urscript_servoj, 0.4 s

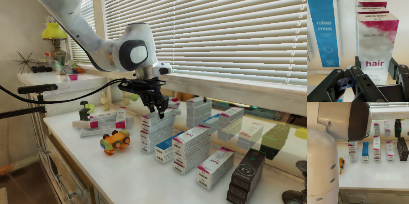R joints -30 18 32 -117 -15 148 8, 656 14 142, 26 2 -96, -7 100 0, 45. Camera 215 -469 388, 63 72 -28, 75 -66 -2
servoj([-0.5215, 0.3146, 0.5536, -2.0486, -0.2589, 2.5747, 0.1354])
rq_move(125)

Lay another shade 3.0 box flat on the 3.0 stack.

servoj([-0.5204, 0.3217, 0.5526, -2.0428, -0.2641, 2.5760, 0.1383])
rq_move(78)
